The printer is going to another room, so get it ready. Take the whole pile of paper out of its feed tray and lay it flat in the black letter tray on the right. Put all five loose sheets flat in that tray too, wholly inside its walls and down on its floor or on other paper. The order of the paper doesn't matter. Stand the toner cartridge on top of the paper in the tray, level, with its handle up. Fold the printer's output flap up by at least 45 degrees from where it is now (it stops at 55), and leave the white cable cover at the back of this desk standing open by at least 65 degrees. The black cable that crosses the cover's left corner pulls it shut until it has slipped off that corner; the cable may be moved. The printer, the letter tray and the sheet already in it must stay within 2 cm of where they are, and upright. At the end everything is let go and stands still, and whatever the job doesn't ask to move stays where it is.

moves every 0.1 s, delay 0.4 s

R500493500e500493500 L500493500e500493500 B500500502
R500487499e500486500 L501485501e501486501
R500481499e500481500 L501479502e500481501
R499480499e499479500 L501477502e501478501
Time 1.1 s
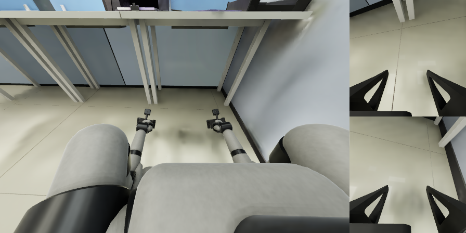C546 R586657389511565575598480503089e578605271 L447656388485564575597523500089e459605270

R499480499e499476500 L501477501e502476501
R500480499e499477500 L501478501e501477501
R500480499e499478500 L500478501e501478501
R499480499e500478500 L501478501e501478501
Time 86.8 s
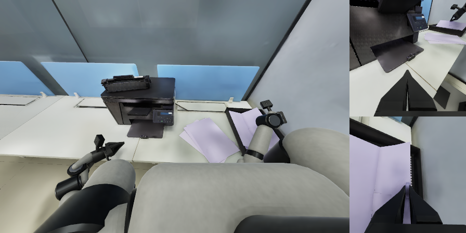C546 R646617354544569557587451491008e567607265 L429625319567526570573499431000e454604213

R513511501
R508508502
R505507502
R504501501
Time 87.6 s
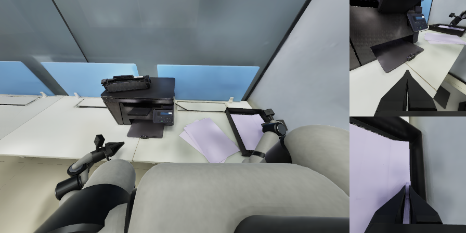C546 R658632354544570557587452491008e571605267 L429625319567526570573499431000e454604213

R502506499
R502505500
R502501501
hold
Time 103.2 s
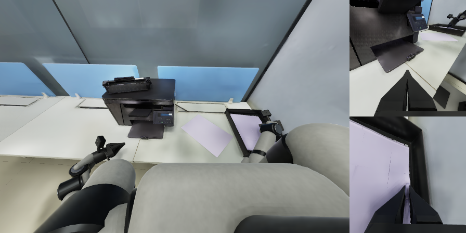C545 R659636359546569556586450491009e572604272 L429628321567526570573499431000e454604216

R498498502
R498497503
R498497503
R498498502
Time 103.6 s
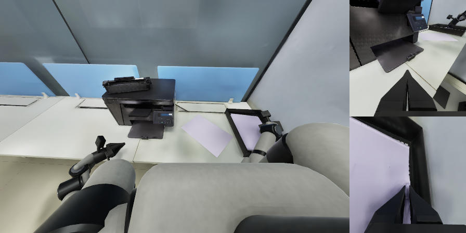C545 R660638360547568556586449490009e573603272 L429628321567526570573499431000e454604216

R498498502
R498498502
R499497502
R499497502
R499497501
R499498501
R499498501
R499498501
hold
R499499500500500500514
R500499500500500500514
R500499500500500500512
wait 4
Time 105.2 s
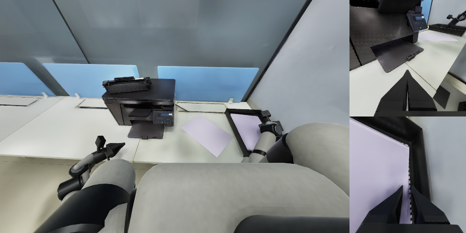C545 R660638360546568557586450490020e572603272 L429628321567526570573499431000e454604216

R488479500
R477459500
R470452501
R469458499
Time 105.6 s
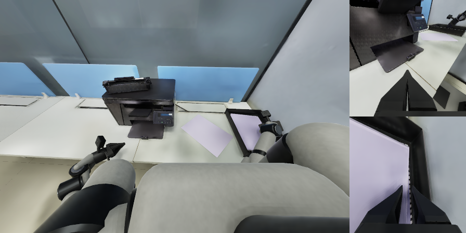C545 R660638360546568557586450490021e572603272 L429628321567526570573499431000e454604216

R467479495499499504514
R465492495499497506514
R468500494499497506508
R468502494500497507500e496505486
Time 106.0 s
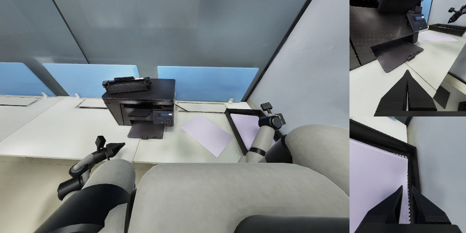C545 R651621361546567558586449490021e569605271 L429628321567526570573499431000e454604216

R466503495500497507500e495505486
R464504496500496507500
R480503496500498504500
R480503495500498504500
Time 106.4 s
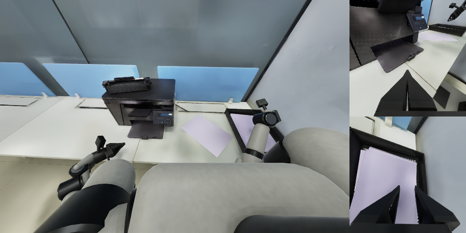C545 R637616361538570560590456494034e566607268 L429628321567526570573499431000e454604216

R470503495500497506500
R461503497501496507500
R479503496500498504500
R479503495500498505500
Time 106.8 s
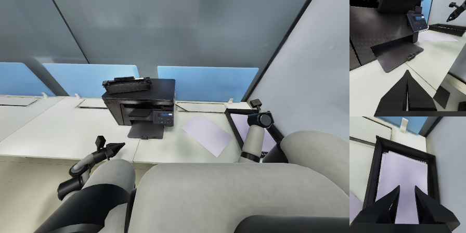C545 R625617360530572562593463498035e563609264 L429628321567526570573499431000e454604216

R471502495500497506500
R462503496500496507500
R479503496500498504500
R480502496500498505500
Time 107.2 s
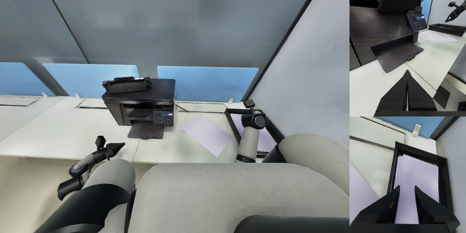C545 R613618360521574565595470503035e560610261 L429628321567526570573499431000e454604216

R471502496500497506500
R462502496501496507500
R479503496500498505500
R480503495500498505500
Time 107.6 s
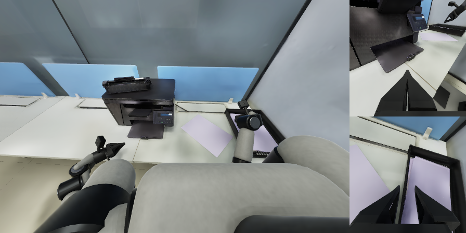C545 R602618359512574566597478508035e557611258 L429628321567526570573499431000e454604216

R471502496500497506500
R465503496500497507500
R479502496500499504500
R485501496500499503500
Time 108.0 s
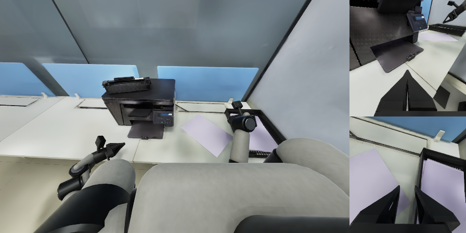C545 R590619358502574567598485513035e555612256 L429628321567526570573499431000e454604216

R485501496500499503500
R490501497e496499497 Le500499500
R498500498
R501499498
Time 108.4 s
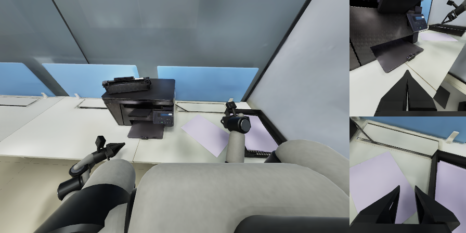C545 R579620358493573568598493518035e552612254 L429628321567526570573499431000e454604216

R501499498
hold
hold
hold
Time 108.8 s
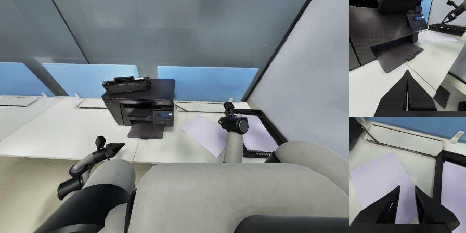C545 R576620357491573568598495519035e550612253 L429628321567526570573499431000e454604216

hold
hold
hold
R499507506498493500500
R498516511496485500500
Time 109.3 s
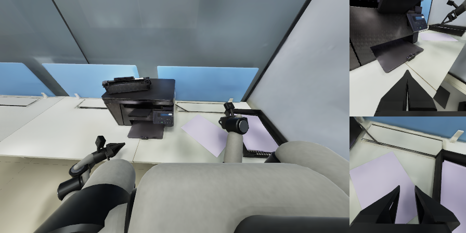C545 R576620357491573568598495518035e550612253 L429628321567526570573499431000e454604216

R500521514494482499500
R499517515495482498500
R500516516496482498500
R501517515496482499500
R501517514496483499500e533492513
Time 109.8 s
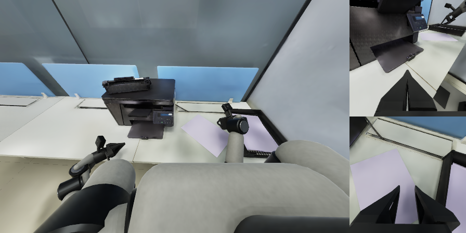C545 R574625359482576563595497532035e553612254 L429628321567526570573499431000e454604216

R501514513496485499500e535490512
R506508510498490497500
R506505508499495498500
R504507507500497499500
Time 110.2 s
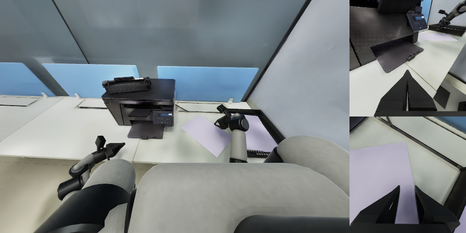C545 R572634365467580550583499556035e561611258 L429628321567526570573499431000e454604216

R504508506e513494503
R505504505500499499500e515494502
R506502504
R501503504
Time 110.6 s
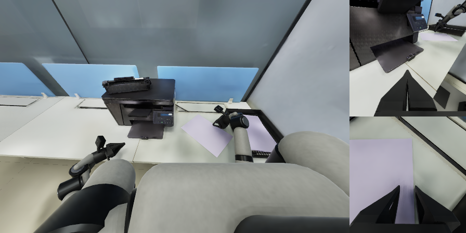C545 R572638368461582543574500567035e569609261 L429628321567526570573499431000e454604216

R501505504
R501506504
R501504504e506496501
R501500504501501500465e507496501
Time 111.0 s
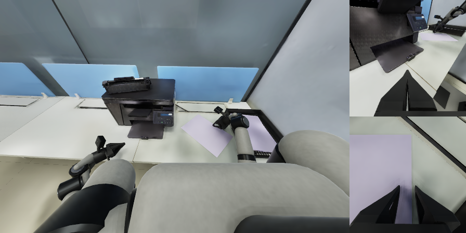C545 R573641368461582541573500568035e572608262 L429628321567526570573499431000e454604216

R503500502500501499465
R503501501500501499480
R502500501500501500492
R502500501500501500492
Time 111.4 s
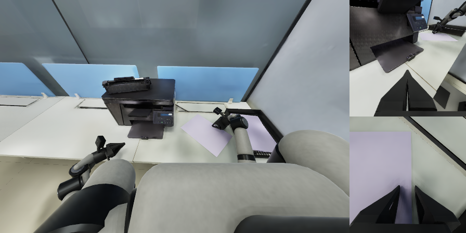C545 R573643369461582542573500568027e572608262 L429628321567526570573499431000e454604216

R502500501500500500492
hold
hold
hold
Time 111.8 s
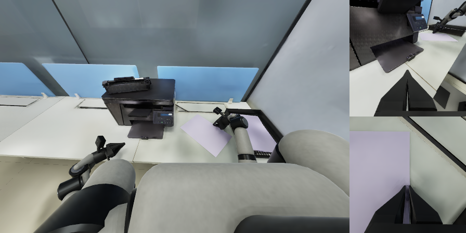C545 R573643370461582542573499568008e573607262 L429628321567526570573499431000e454604216

hold
R502482500
R503464500
R504453499501500500492
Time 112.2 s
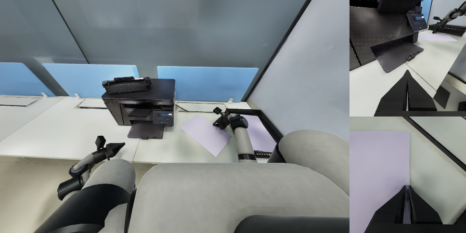C545 R573643370461582542573500568008e574607262 L429628321567526570573499431000e454604216

R504451501502501499492e527487505
R506463495502508498492e523490498
R507471491503514496492
R506477488503517497492
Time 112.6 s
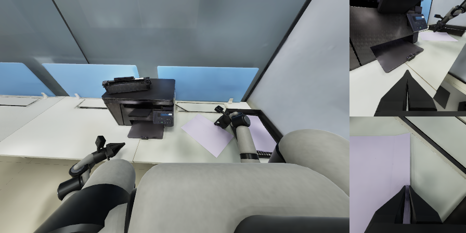C545 R574637369461582541574501568008e576606262 L429628321567526570573499431000e454604216

R507483484502518498492
R509483485502518497492
R508481485503517497492
R509480486503517497492
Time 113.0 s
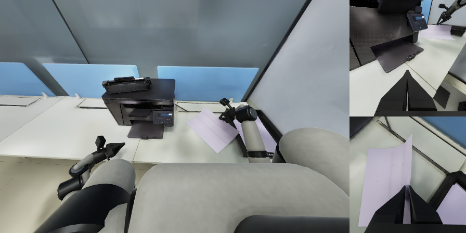C545 R578623367471582549583496555008e583604262 L429628321567526570573499431000e454604216

R509481485503518497492
R510481486503518497492
R507481485503519500492e425510502
R513488486502514499492e441506500 L501496500
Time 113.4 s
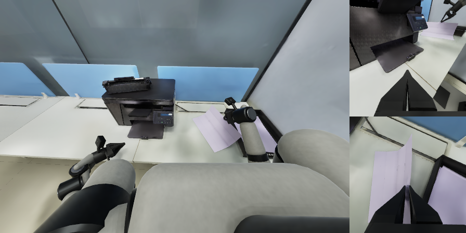C545 R582617361488581557595492531008e581605260 L429628321567526570573499431000e454604216

R523492489502512498492e473501500 L500497500
R537496491501508494492
R536497495501503493492
R535498496501501492492e493501496
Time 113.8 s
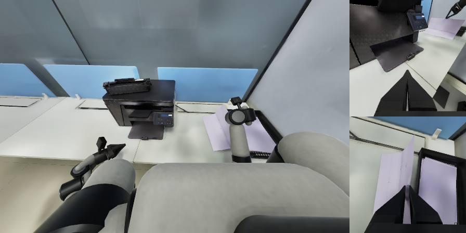C545 R590610356509579561598484507008e569607260 L431628321567526570572499431000e455601217

R534498497501501492492e487501498
R532500497501501494492
R535500497500501493492
R522501498500501496492
